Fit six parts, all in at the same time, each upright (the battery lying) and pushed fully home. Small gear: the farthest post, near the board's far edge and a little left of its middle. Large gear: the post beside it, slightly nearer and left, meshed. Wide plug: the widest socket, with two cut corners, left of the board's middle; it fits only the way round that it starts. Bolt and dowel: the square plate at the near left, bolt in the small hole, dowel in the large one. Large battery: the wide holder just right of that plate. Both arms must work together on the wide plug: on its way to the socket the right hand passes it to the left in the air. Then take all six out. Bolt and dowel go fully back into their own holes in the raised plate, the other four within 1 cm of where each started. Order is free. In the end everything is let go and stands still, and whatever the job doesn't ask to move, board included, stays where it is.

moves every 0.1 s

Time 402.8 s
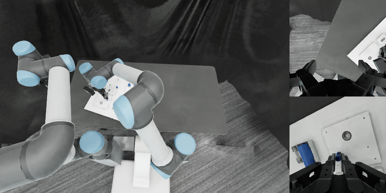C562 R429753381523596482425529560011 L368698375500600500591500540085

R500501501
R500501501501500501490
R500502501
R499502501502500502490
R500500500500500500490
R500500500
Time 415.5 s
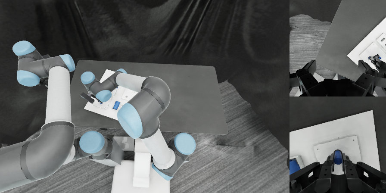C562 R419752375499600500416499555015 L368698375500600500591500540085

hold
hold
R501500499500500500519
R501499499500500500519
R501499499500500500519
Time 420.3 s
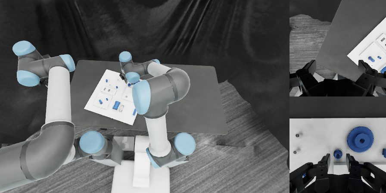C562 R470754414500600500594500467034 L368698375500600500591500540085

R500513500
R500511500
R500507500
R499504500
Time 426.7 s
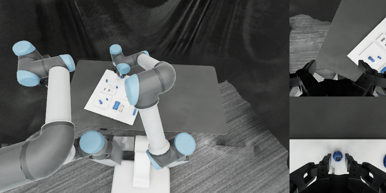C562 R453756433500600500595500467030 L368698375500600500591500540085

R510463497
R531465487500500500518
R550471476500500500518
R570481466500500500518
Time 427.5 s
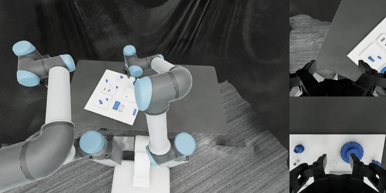C562 R479750421500600499595499467048 L368698375500600500591500540085

R535515482
R520511490
R510507496
R505502499
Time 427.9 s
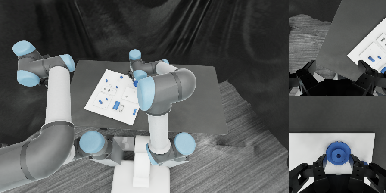C562 R485753418500600499595500467048 L368698375500600500591500540085

R502499500
R501498501
R501497501
R500497501
R500497501
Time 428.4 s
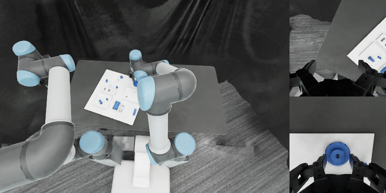C562 R486754418500600500595500467048 L368698375500600500591500540085

R500497501
hold
hold
hold
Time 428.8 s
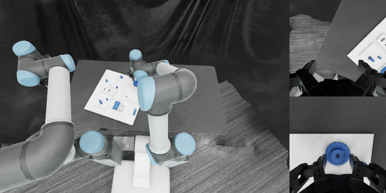C562 R486753418500600500595500467048 L368698375500600500591500540085

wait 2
R500505500
R500510500
R499513500
R499516500
R500514499
R500511499
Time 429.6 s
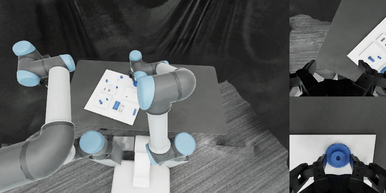C562 R486755419500600501595500467048 L368698375500600500591500540085

R500508499
R500506498
R500505498499500500460
R500505498499500500460
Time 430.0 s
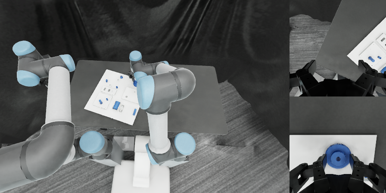C562 R486756419500600501595500467048 L368698375500600500591500540085

R500504498499500500460
R500503499
R500502499500500500461
R500499499500500500469
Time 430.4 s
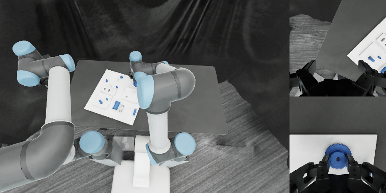C562 R486757419500600500595500467031 L368698375500600500591500540085

R499499499500500500469
R500499499500500500469
R499492500
R499485501
R496471502
R493458503
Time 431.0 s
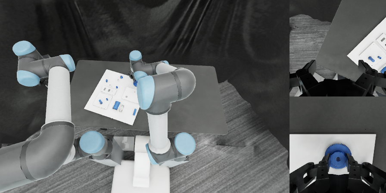C562 R486754418500600500595500467031 L368698375500600500591500540085

R478456506
R464459508
R441470513
R423480516
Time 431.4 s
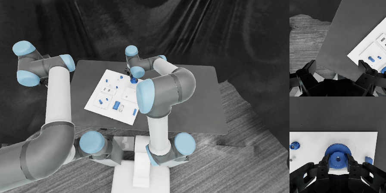C562 R478746420500600500595500467031 L368698375500600500591500540085

R413489517
R408496518
R419506515
R431514512
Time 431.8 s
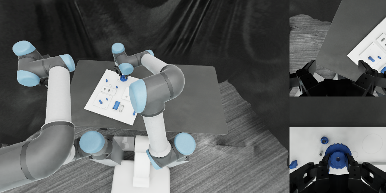C562 R458745423500600500595500467031 L368698375500600500591500540085

R453518508
R470519505
R483514503
R491508502
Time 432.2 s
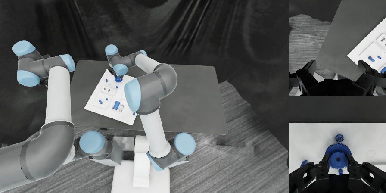C562 R449749424500600500595500467031 L368698375500600500591500540085

R495503502
R497500501
R498499501
R499498501
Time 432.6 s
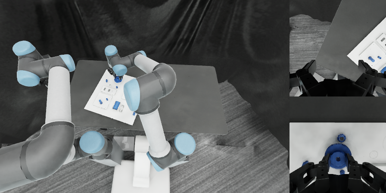C562 R448751424500600500595500467031 L368698375500600500591500540085

R499498501
hold
hold
hold
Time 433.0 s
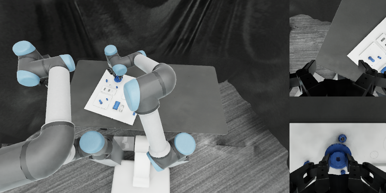C562 R447750425500600500595500467031 L368698375500600500591500540085

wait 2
R501502499500498500490
R501504499500495500490
R501505499500495500490
R501506499500496500490
R501507499
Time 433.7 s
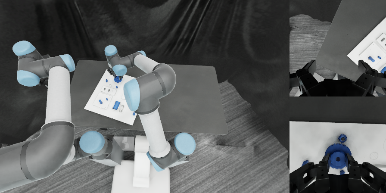C562 R448751425500600500596500471031 L368698375500600500591500540085

R501507499
R501508499
R501509499
R501510499
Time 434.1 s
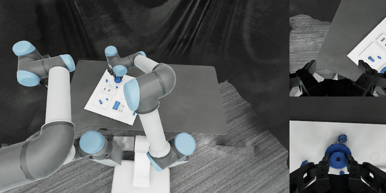C562 R448752424500600500596500471031 L368698375500600500591500540085

R501511499
R501511500
R501512499
R501512499
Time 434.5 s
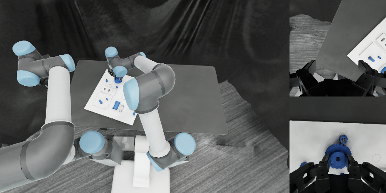C562 R448754425500600501596500471031 L368698375500600500591500540085

R501512499
R501510499
R501507499
R501505499
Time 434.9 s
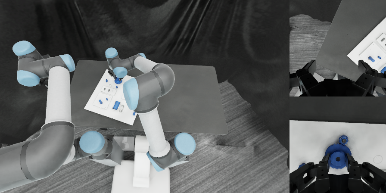C562 R448756425500600501596500471031 L368698375500600500591500540085

R501504499
R501503499
R501503499
R501503499
R501502499
R501502499
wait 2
R501501499499500500517
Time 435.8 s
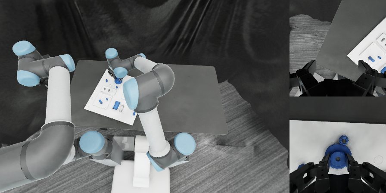C562 R448756425500600501596500471031 L368698375500600500591500540085

R501501499499500500517
R501501499499500500517
R500501499500500500517
R500494500500500500517
